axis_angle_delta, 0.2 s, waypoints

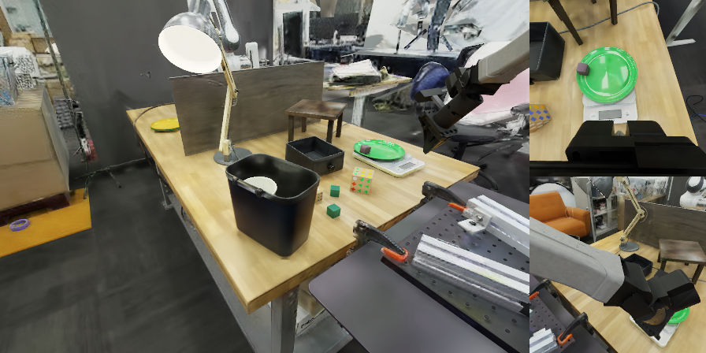R 406 -344 82, 55 -8 -83, -16 -99 -2, 0. Camera 93 506 433, 71 -50 -50, -59 -81 -2

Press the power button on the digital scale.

position: -0.2 0.0 -0.4; rotation: 0.01 0.99 0.11 0.6
